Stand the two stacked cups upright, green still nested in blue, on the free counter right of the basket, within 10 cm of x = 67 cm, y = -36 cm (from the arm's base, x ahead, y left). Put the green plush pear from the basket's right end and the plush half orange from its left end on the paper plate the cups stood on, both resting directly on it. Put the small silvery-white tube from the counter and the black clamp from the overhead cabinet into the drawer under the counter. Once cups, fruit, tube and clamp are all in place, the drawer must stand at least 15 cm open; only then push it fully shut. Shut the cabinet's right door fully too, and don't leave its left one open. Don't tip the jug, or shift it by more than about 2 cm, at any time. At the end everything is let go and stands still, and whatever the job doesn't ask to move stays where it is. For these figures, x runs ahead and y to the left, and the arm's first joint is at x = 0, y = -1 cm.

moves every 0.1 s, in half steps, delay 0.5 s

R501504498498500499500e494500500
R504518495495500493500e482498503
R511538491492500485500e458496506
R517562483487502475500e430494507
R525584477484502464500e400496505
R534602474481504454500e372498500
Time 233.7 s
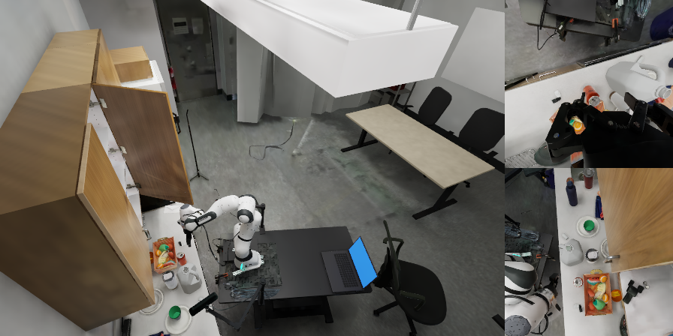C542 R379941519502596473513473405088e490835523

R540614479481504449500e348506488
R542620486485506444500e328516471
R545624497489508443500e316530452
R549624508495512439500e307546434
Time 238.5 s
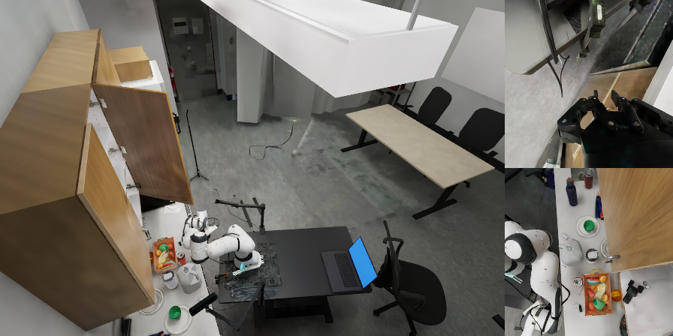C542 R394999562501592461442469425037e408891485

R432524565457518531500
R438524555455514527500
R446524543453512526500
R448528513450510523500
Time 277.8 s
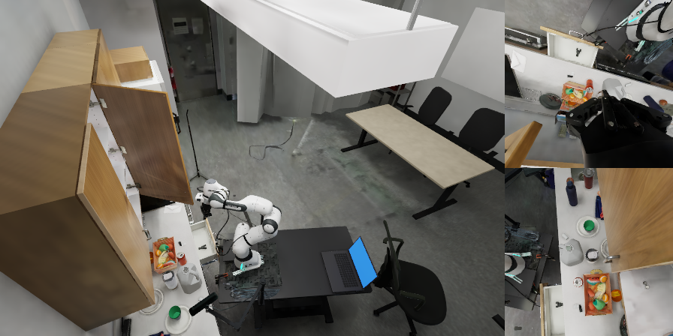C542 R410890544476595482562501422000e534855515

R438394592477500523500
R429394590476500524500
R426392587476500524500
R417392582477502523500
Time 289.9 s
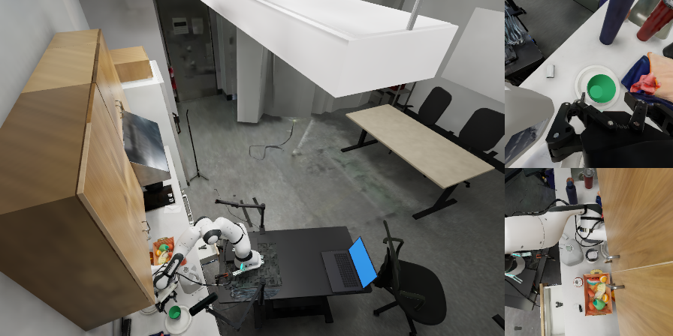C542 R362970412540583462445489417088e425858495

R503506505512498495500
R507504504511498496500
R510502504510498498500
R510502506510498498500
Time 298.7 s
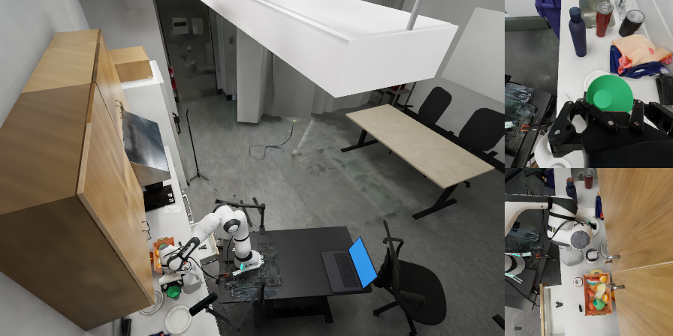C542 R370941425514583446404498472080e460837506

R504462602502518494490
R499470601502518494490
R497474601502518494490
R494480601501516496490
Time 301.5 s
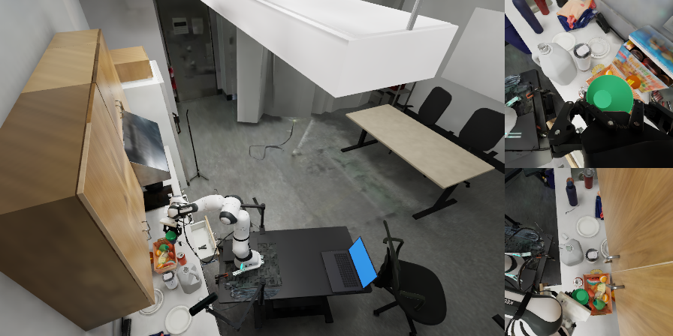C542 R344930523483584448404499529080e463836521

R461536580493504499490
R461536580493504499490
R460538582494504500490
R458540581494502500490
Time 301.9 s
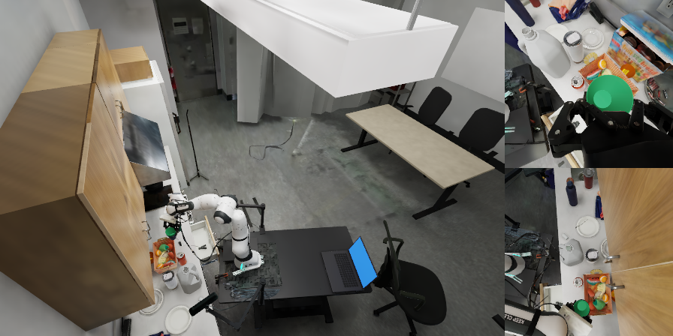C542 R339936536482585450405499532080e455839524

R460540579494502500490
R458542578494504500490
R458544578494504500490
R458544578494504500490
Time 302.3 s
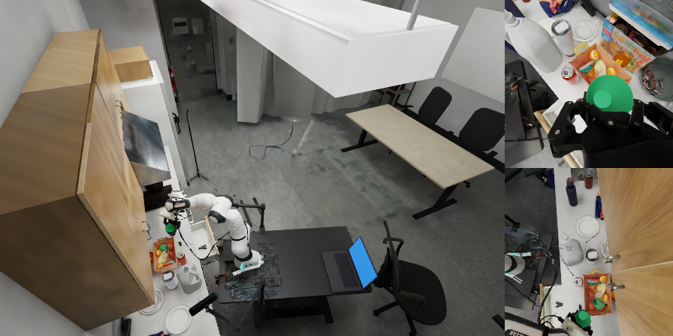C542 R334942549480585451407499536080e446842528

R460548576494504500490
R460552576493506502490
R461554575493506502490
R463560569494506500490
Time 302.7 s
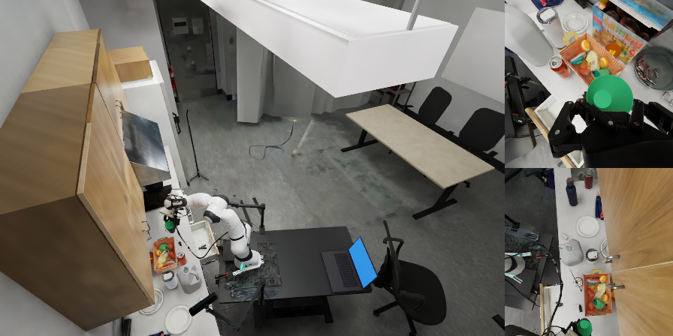C542 R328949560478585451408499540080e437848532

R464564565496506502490
R466568560496508502490
R469574550496510502490
R473576540497510503490
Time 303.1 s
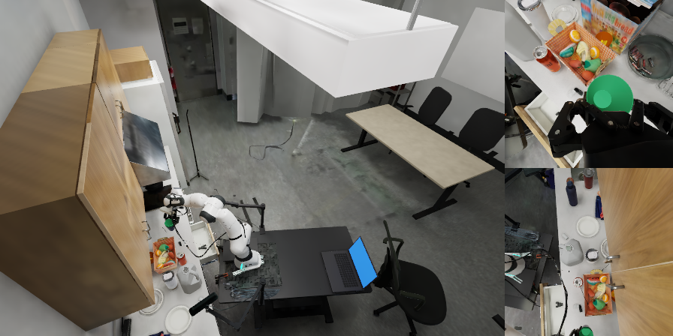C542 R323957571476584452410500544080e429855537

R477572533499510504490
R479560524499508504490
R483536517499504504490
R487526512
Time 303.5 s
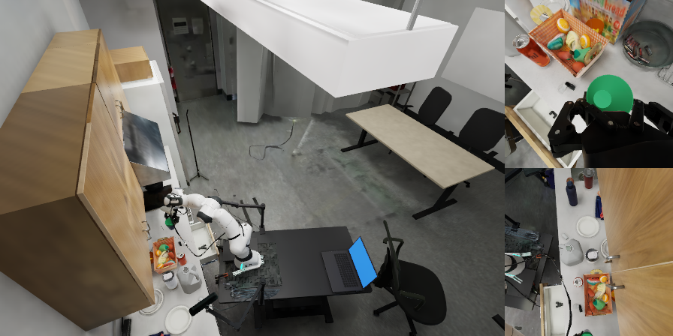C542 R319967580474584452413501549080e423863542

R486520509499500507490
R489520509499500507490
R491520508
R492518506
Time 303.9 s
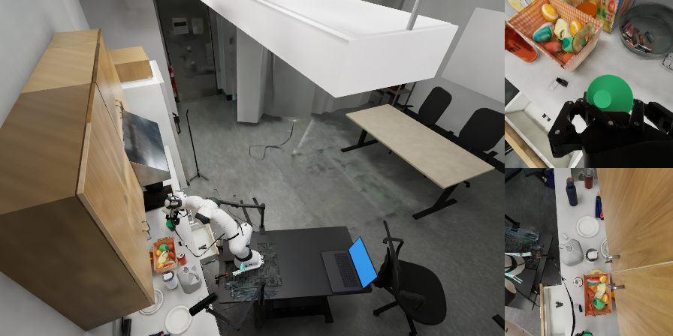C542 R317979584472584453416502554080e418870545

R492516506
R492516506
R492516506
R491510508
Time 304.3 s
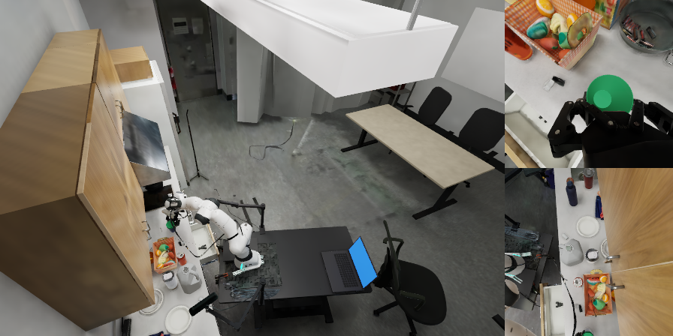C542 R317983585472584453416502554080e417872546

R491504508
R491500508
R492498506
R493498508
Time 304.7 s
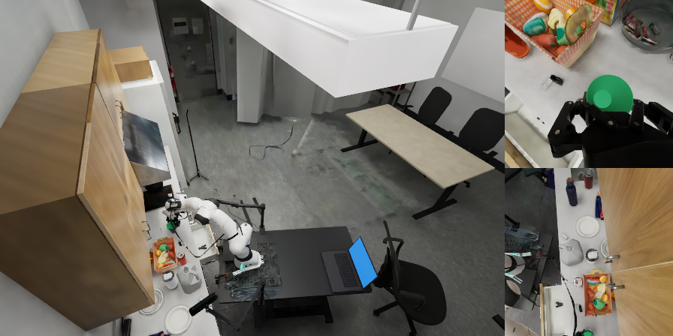C542 R317986585472584453416502554080e416874546

R495498506
R496498505
hold
hold
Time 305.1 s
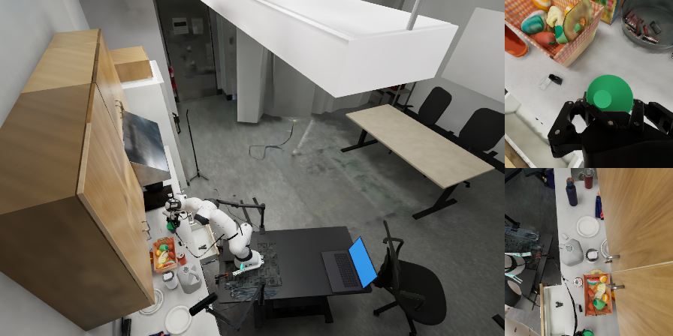C542 R317987585471584453416501554080e416875546

hold
R501500498498500499514
R501500498498500499508
R501500498498500499508
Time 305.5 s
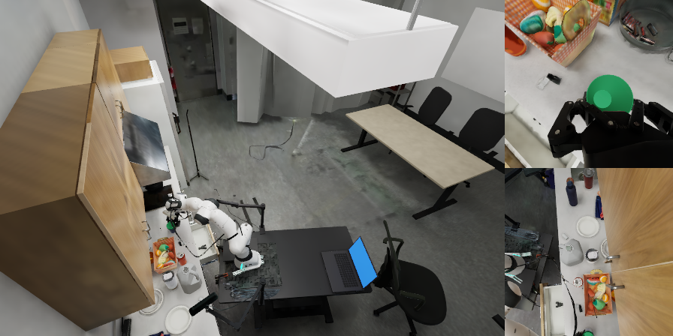C542 R316987586470583453416500554080e416875547

R501498498
R514464515
R523430531
R538388541510490504500
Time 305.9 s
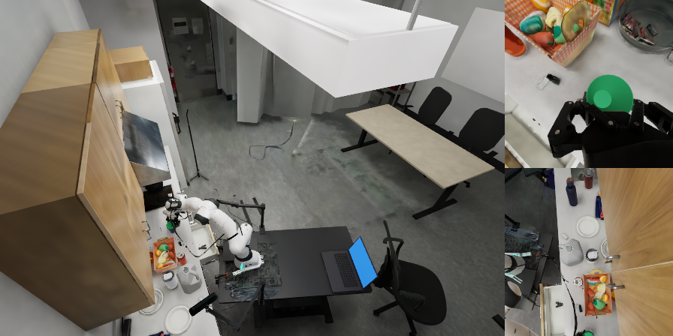C542 R316987586470583453416500554083e416875547

R551356545520478507500
R551370505528466511500
R549396463532460512500
R544440419533458511500
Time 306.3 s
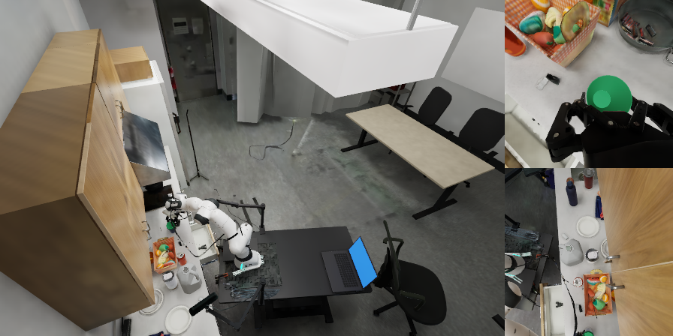C542 R315986587469583453416499554088e416875547

R539470395537458509500
R534488386540458509500
R535492384540458509500
R537490389540456509500
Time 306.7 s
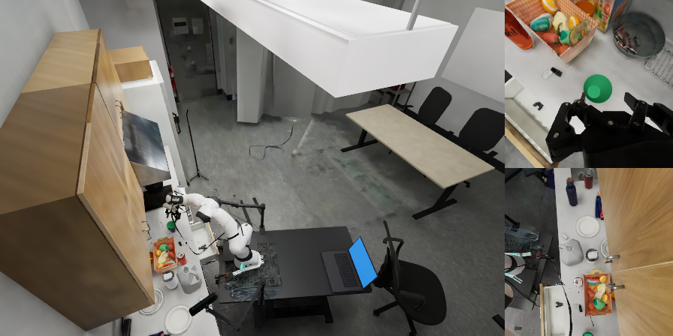C542 R317969594468585458412489545088e421868546

R537488394540456509500
R536486398540454509500
R533486399539454507500
R529490398539454507500
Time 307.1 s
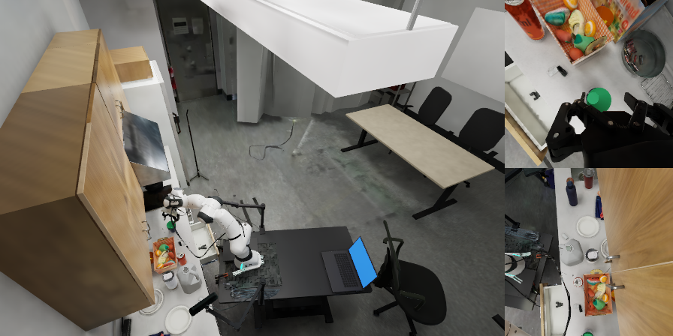C542 R317963582470589466406477523088e426858538

R525492399539454507500
R518498407536456508500
R515500420532460506500
R514500435527466505500
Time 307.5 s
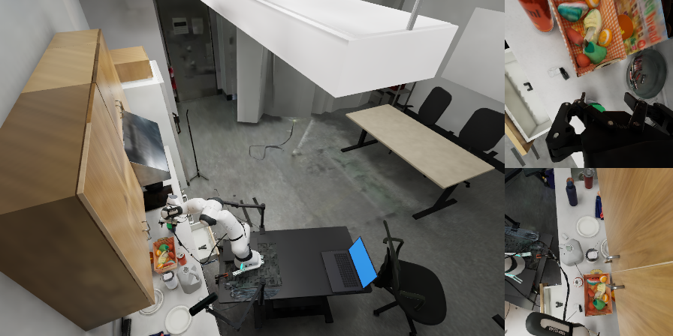C542 R317963566472593477405470498088e430852529

R519498461521476503500
R518496471517480502500
R517496475514482502500
R514496475514482502500
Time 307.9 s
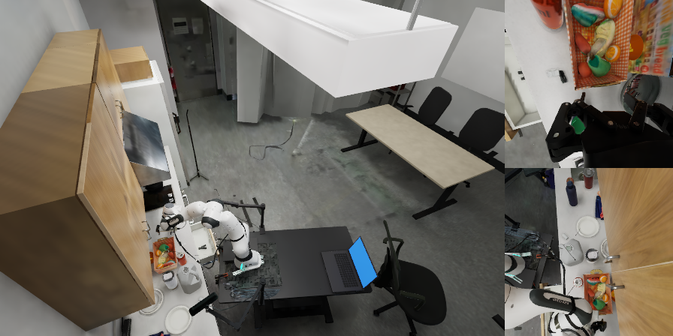C542 R315963552472595487409469472088e433849523

R514496475514484502500
R514498475511484502500
R513498477511486502500
R513498479511486502500
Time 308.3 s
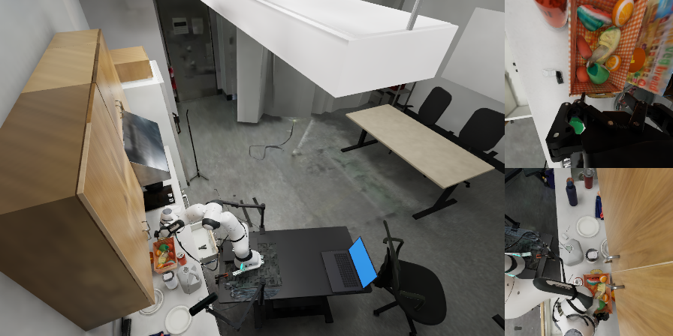C542 R314964545472596492413471459088e433849519

R511500478511486502500
R513500482510490501500
R515500489509492502500
R515498495507494501500
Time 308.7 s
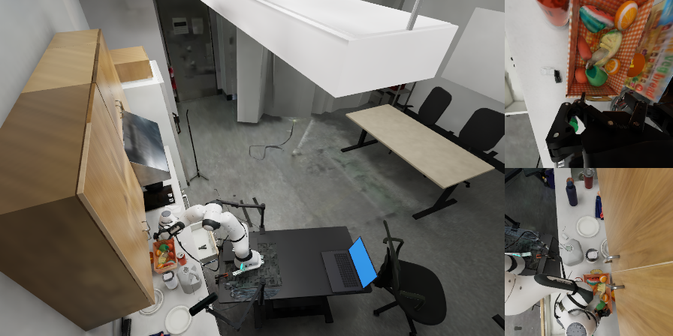C542 R313964542472596495416473453088e433849518

R515498498507496501500
R515498498506496500500
R515498498504496501500
R515498498
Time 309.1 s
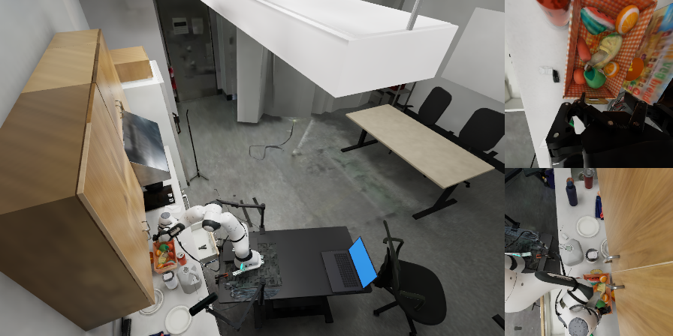C542 R313964539471596496418474449088e433849517

R514496499
R511492499
R508492499
R504494498
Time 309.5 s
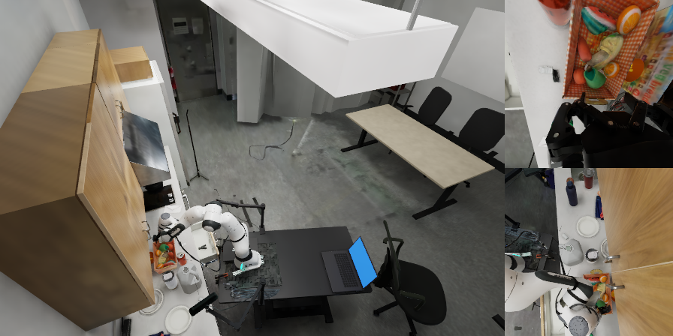C542 R313965539471596497419474447088e433849517

hold
hold
hold
R497502500
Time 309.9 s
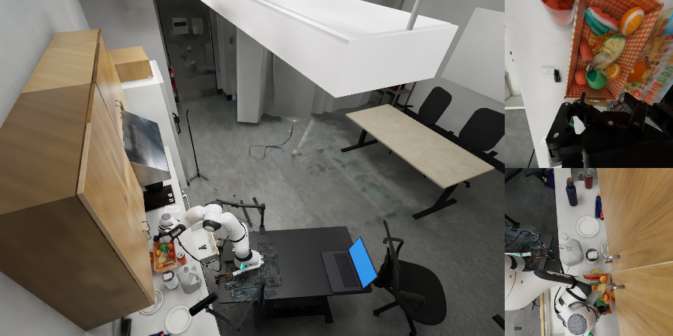C542 R314965539471596498420475446088e434848517

R497502500
R497502500
R497502500
R497502500
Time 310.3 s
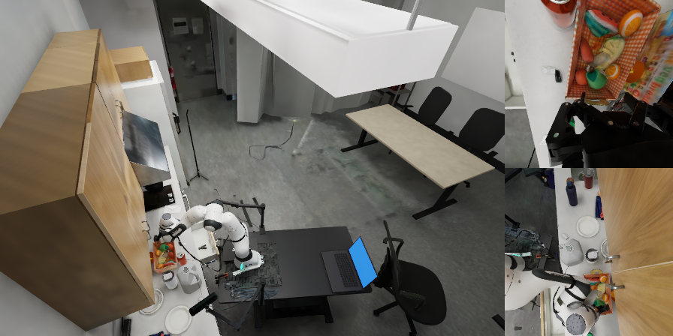C542 R315964538471596498420474446088e434847517

R497502500
R497502500
R497502500
R497502500
R496502502
R497502500
R497502500
R490532499505502494500
R483560498509502489500
R483560498509502489500
R474574499511504488500
R470576500512506486500
R473564503511506488500
R473560503508506491500
R476552506504504493500
R481544507502504494500
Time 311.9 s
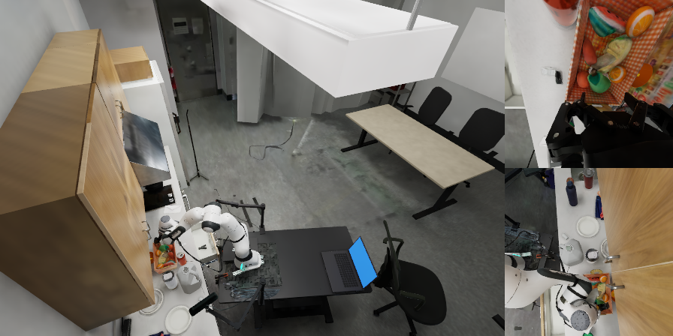C542 R315970538475597501419479444088e431850515

R485528508503506497500
R486524507503506497500
R486520507501506498500
R488520505
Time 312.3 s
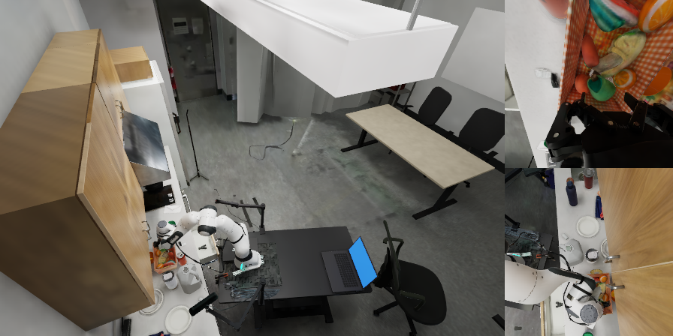C542 R312981537479598505418485444088e424856513

R488520505
R489522504501504498500
R489524504
R489524504
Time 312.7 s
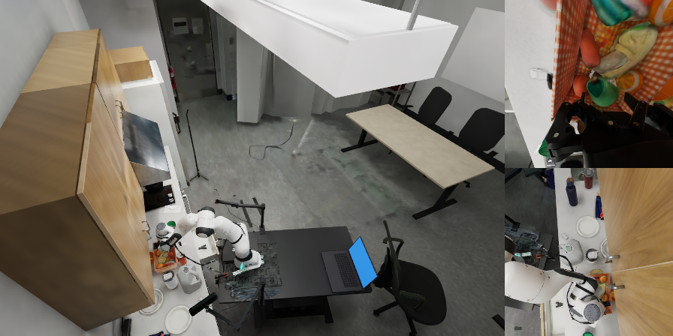C542 R311986538481598506418488444088e420860512

R489518504
R492518503
R495518503
R495518503500506497500
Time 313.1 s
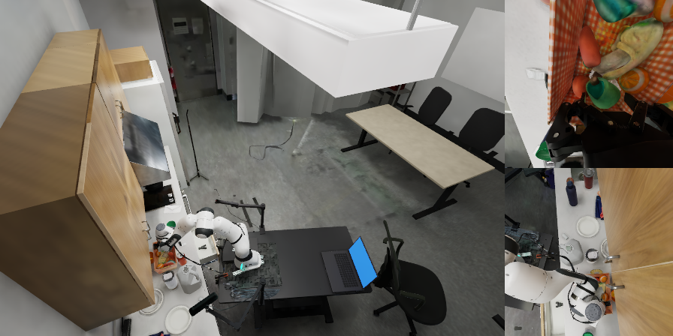C542 R310988538482598507418489444088e419861512

R495518503500506497500
R496518505500506497500
R499518502
R502518501
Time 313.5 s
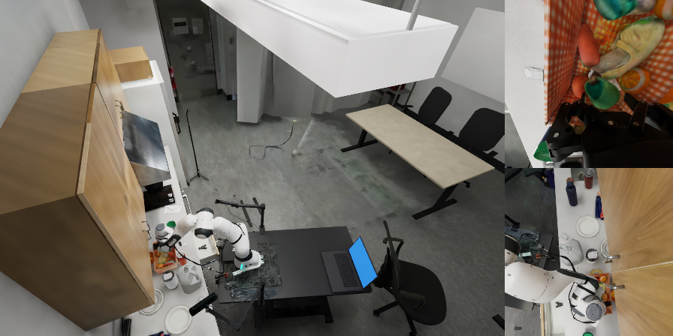C542 R309988538481598507418489444088e418862512

R503518503
R503518503500504497460
R503518503500504497460
R504518501500504497460
R507520498498504496460
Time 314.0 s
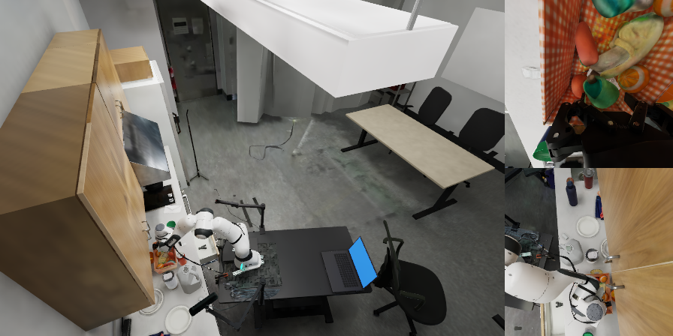C542 R309988538481598507418488444088e417862512

R503508497498502499460
R498498496498502499460
R501488496498502499460
R504480495498502499460
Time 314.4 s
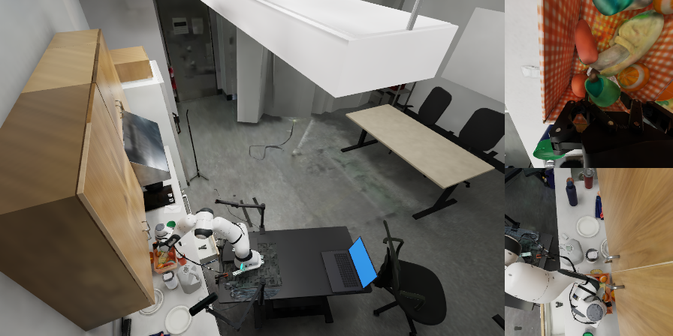C542 R308989539481598508418488445070e417863512

R514432493496500505490
R524384491493498508490
R533338489485498517490
R539358489487498515490
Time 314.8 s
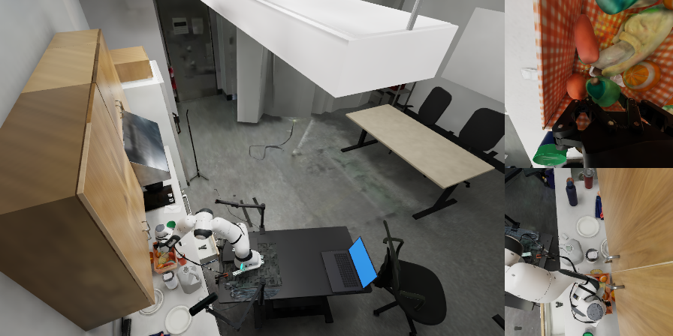C542 R309991539482598508417489445062e417863512

R553348488481496518490
R553394488484494512490
R546428487488494508490
R537458488490494505490
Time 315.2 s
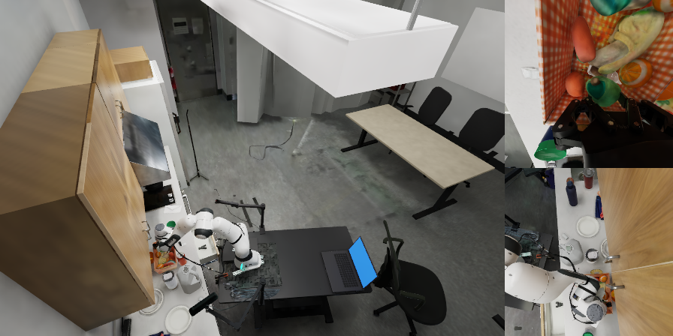C542 R308986539480598507417487446062e419861512

R529476488495496503490
R523482489495496503490
R518480492495496503490
R515478495496496505490
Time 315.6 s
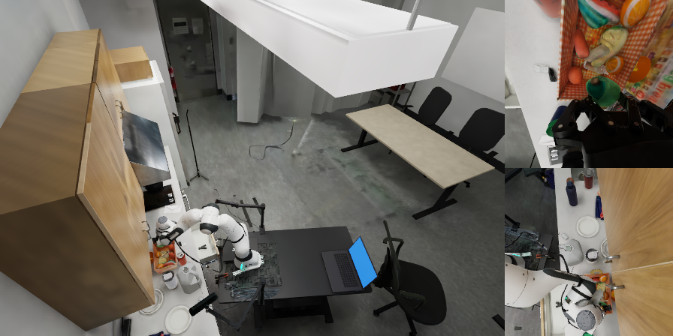C542 R310968539473596502418478447062e428852515

R510480498
R506486500
R503496500
hold
